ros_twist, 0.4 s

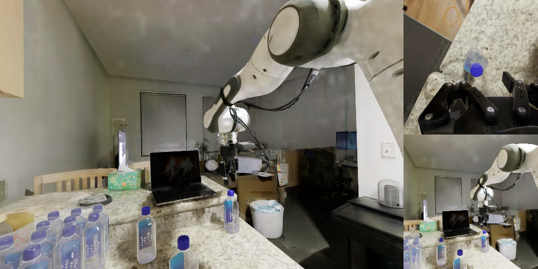R 550 -287 226, -4 -2 -100, -12 99 -1, 65. Camera 111 324 434, 71 -70 1, -70 -71 -2

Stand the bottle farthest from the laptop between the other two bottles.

twist: {linear: {x: -0.008, y: -0.021, z: -0.002}, angular: {x: 0.00, y: 0.00, z: -0.01}}
gripper: {position: 0.064}
